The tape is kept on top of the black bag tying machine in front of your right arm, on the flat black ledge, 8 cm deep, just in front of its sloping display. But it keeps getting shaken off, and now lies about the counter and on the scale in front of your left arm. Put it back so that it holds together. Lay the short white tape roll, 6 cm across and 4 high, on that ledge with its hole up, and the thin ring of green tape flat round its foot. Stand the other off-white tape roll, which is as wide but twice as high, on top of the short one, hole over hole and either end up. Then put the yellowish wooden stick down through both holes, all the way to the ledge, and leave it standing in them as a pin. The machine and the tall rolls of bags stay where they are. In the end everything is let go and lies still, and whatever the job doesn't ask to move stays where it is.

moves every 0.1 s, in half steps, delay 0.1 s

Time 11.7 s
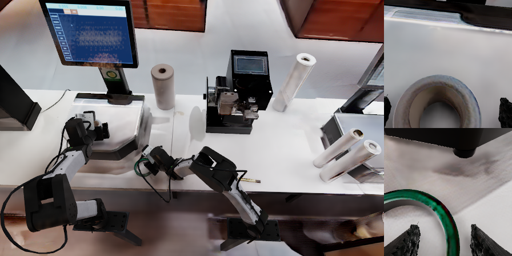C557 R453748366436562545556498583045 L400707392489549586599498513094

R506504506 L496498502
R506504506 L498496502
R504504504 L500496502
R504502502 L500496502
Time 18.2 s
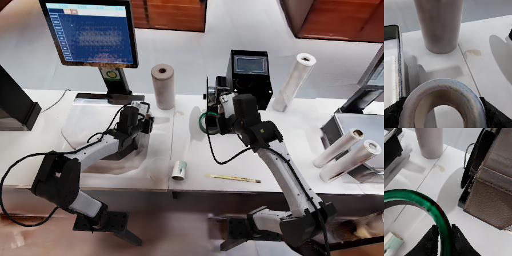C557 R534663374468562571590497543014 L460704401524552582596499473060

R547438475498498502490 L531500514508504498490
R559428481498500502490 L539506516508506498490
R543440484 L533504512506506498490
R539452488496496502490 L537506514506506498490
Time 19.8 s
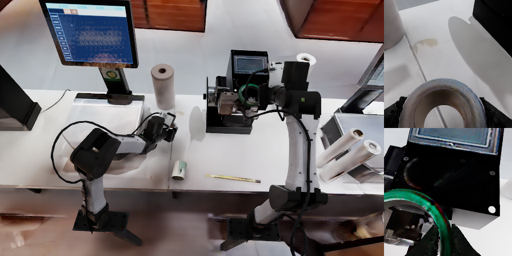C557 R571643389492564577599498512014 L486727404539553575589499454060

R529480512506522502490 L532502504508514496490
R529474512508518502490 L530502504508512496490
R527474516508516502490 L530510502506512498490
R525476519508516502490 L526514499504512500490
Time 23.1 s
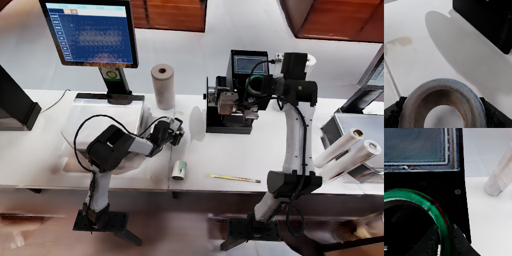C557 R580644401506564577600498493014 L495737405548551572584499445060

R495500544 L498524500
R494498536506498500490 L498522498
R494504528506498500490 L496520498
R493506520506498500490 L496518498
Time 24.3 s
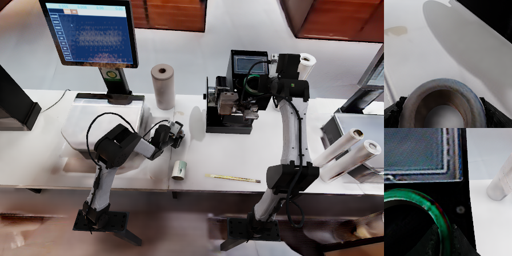C557 R581651408507563577600498493014 L495744406548549572584499445060

R492500496 L496506496
R490500497 L496506494
R490500497 L496506494
R492500494 L494508494
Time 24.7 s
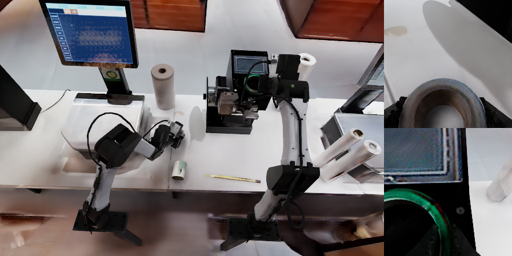C557 R581651408507562578600498493014 L495744406548549573584499445060

R494500494 L494508494
R494500496 L496508494
R494500496 L496506496
R494500498 L498504498
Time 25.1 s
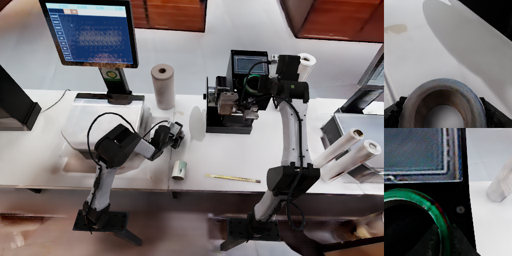C557 R580651408507562578600498493014 L495745405548549573584499445060

R496500498
hold
hold
hold
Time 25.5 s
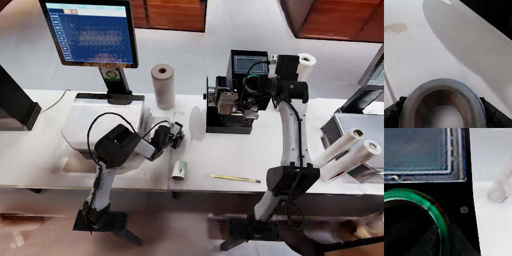C557 R580651408506562578600498494014 L495745405548550572584499445060

R502500498498500500540 L498502500498500500536
R502498498498500500540 L498502500498500500536
R502488492498500500540 L483488479498500500525
R499476490500500500540 L470474458
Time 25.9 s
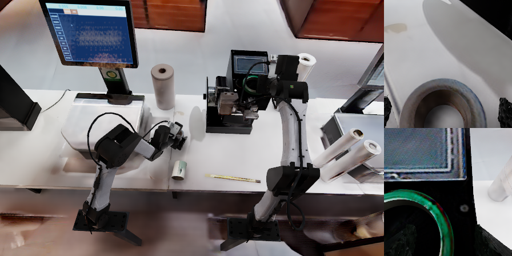C557 R580651408506563578600498494054 L495745405548550572584499445093

R495450478502500500537 L461454444
R490436467502500500518 L465412452508500494500
R476452463 L482380469517502487500
R464484464494498500500 L490378473519506483500
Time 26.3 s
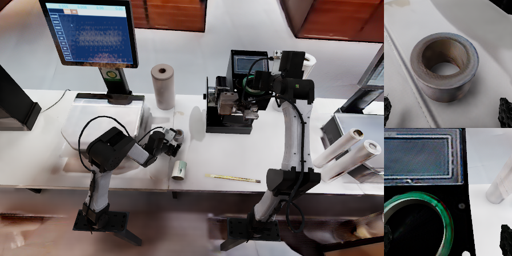C557 R579643404506560580600499494093 L488746395546555570584499445093

R460512466490498501500 L497382474519508481500
R478508473494502498500 L503412482515508485500
R480502469498504498500 L505408484517510483500
R476500469500504498500 L505400484519512481500
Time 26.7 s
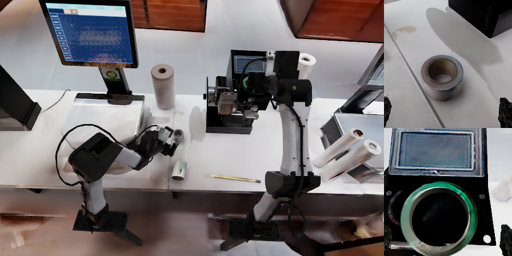C557 R571640399502561579600499499093 L486731390551546573583498444093

R466504468498502500500 L503386476523514477500
R477502479 L507396484521512479500
R481502479500504500500 L505394482521512479500
R479508475 L499396478521512479500
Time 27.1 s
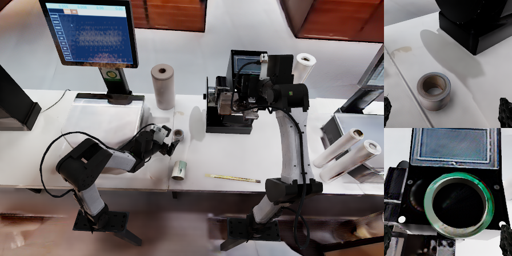C557 R565640394500561579600499501093 L487720387558536573579495439093

R466508472500504500500 L492386472523514477500
R477500479 L493400482521510479500
R479498481502504500500 L491398482519510481500
R479498481 L489400477517512481500
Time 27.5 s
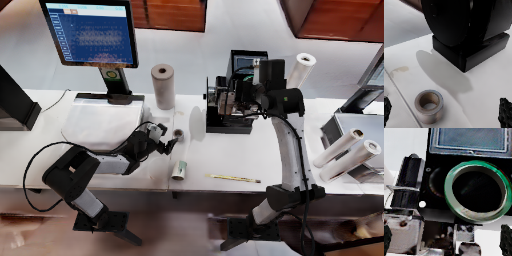C557 R559640389498562579600499504093 L486708383564525572576494435093

R469504476502504498500 L482390469519512479500
R477504481 L484414473513510485500
R481504481502506500500 L484422471509510487500
R479500481502506500500 L482426469507510488500
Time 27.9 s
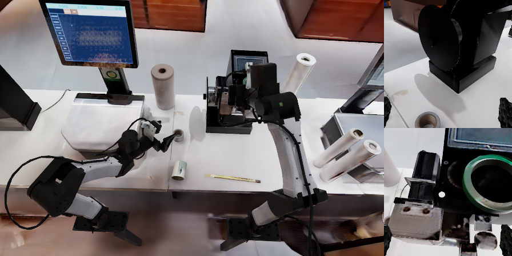C557 R553641385496562578600498506093 L484695380569513572572495431093

R469502476 L476416465507510486500
R477500483 L480434471505508488500
R481506481502506498500 L480436469503510490500
R481514479500506498500 L478438469501510490500
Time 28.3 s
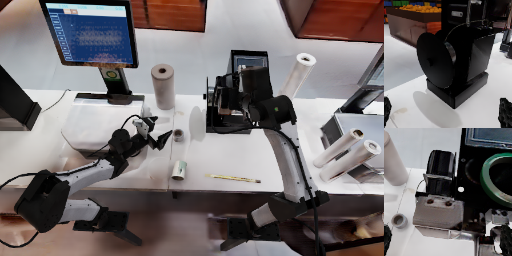C557 R546640381494561579600499508093 L482682376572502569569496428093

R471514476 L474422465503510488500
R479506485502504500500 L480430469503508490500
R481510489502506500500 L482426469503510488500
R479516487502506498500 L480420471505512488500
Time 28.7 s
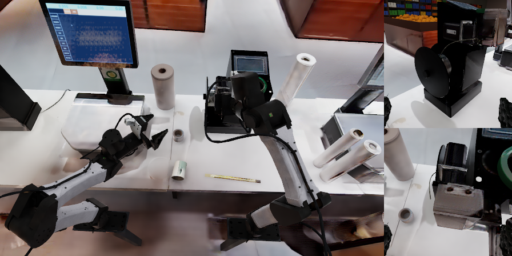C557 R540641377492561579599499511093 L478673372574496567567495426093

R467516484504504500500 L474400467509512483500
R475508491506504500500 L480406471509510485500
R474510497508506502500 L482402467511512483500
R468514498508506502500 L480404465509512483500
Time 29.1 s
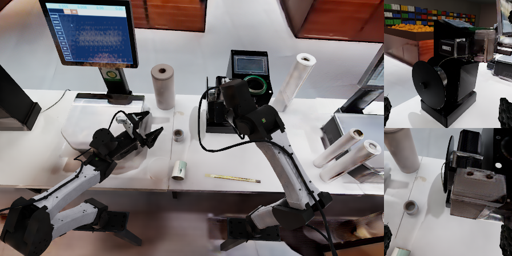C557 R534645373491563577599497514093 L475664369576489564564495423093

R464518498508504502500 L478408467509512483500
R458528500508502504500 L476396463513512483500
R456536503510502503500 L476394461513512483500
R452548507510502505500 L476396461513512483500
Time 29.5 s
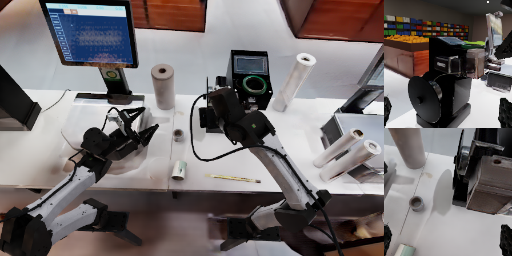C557 R527651370489563577598496517093 L472653366578480560560495420093

R451552513512502505500 L478400461513512483500
R455554525512502507500 L482416465509510485500
R458554528514502507500 L484426467509508487500
R462552534515502509500 L486438471510506491500
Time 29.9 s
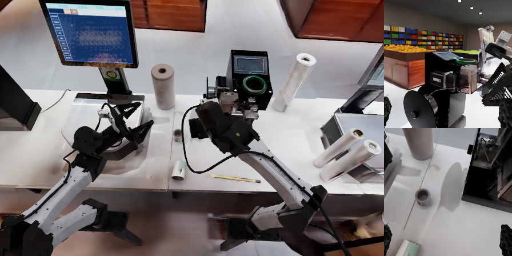C557 R520662368487564575598495521093 L470645363579474556557495418093

R464552534515500509500 L487446477510504493500
R468554540515500509500 L489452481508502494500
R466558540515498509500 L489454481508502494500
R464562542512496507500 L489454481508502494500
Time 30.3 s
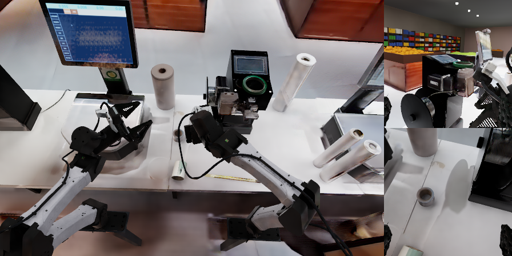C557 R515676371485563576597496523093 L470643362579472554555494417093

R462568544510494507500 L491454480508502494500
R461574546508492506500 L491462484508500496500
R461584546506492504500 L495480490
R462586544506490504500
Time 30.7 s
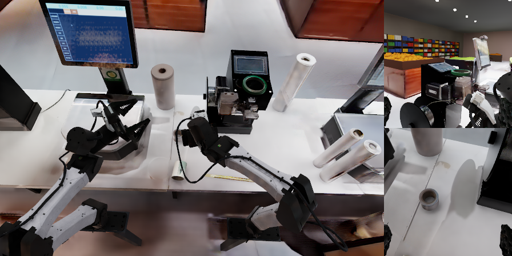C557 R512685374482560578597498524093 L469637360579468553554496416093

R467584546508492504500 L500506504
R469582546508492504500 L500506504
R469582548508492504500 L500506504
R471582548508492504500 L500506504
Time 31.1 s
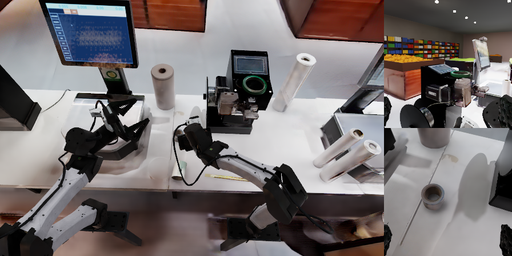C557 R507701378479560577596497529093 L468636359579467552554497416093

R473584546506492504500 L500506504
R473584546506494504500 L500506504
R473584546506494504500 L500506504
R476580543508494504500 L500504504
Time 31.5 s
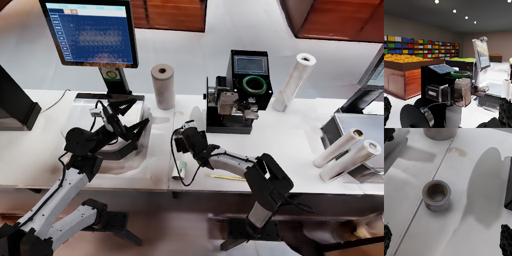C557 R502714382476560576595497532093 L468636359579468552554497416093

R482572541506494504500 L500504502
R486560537506494504500
R492538529506494504500
R494532528506496502500
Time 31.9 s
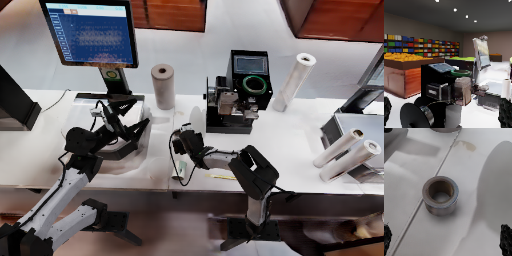C557 R499725386473559576594498534093 L468637360579468553554496416093

R495532526504496502500
R497540526
R499540526502496500500
R497532526
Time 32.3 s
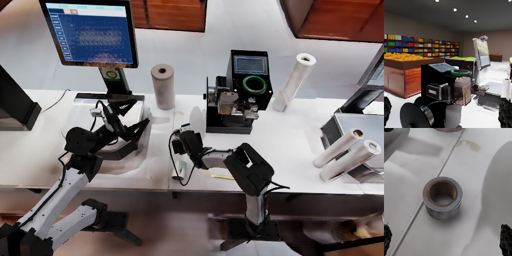C557 R498728388472558576593498536093 L468637360579468553554496416093

R495526526
R495524526
R493524526504496500500
R495516526
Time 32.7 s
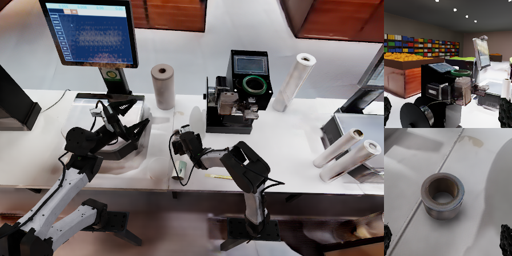C557 R498731389471558576593498537093 L468637360579468553554496416093

R495510526
R495504524
R495502524
R497504524
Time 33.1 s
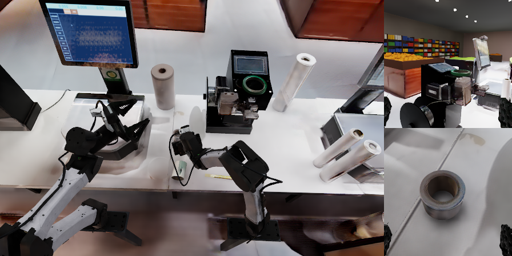C557 R498733389471558576593497538093 L468637360579468553554496416093

R497504524
R499504518
R499502510
R498500504
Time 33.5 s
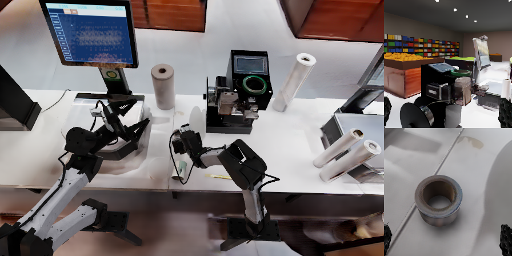C557 R498733392471557576593497538093 L468637360579468553554496416093

hold
hold
hold
hold
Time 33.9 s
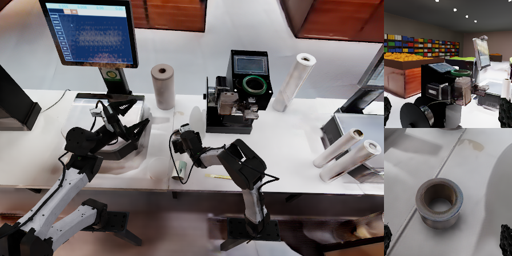C557 R497733392470556577592497538093 L468637360579468553554496416093

R485512519
R472520536
R472522534
R484528527
R491530521
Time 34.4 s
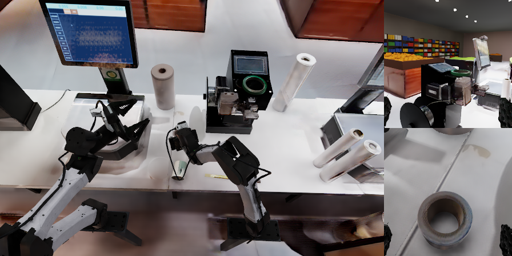C557 R493735398470555577593498538093 L468637360579468553554496416093

R491530523
R493528518
R495520510
R494514508
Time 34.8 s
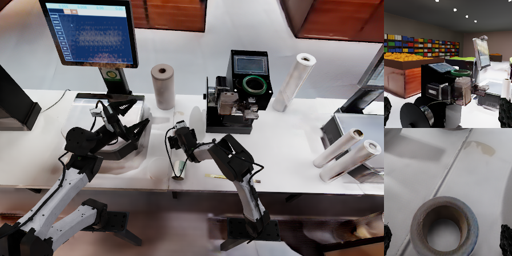C557 R492740401470556577593497537093 L468637360579468553554496416093

R495512510
R495512512
R495514512
R497516510
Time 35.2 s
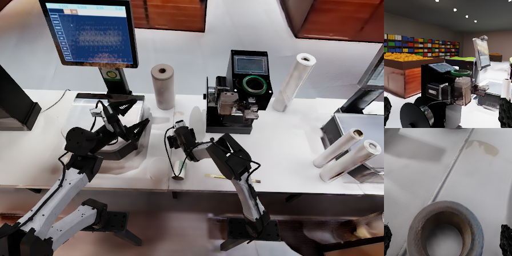C557 R491742403470557577593497538093 L468637360579468553554496416093

R496512506
R498508502
hold
hold
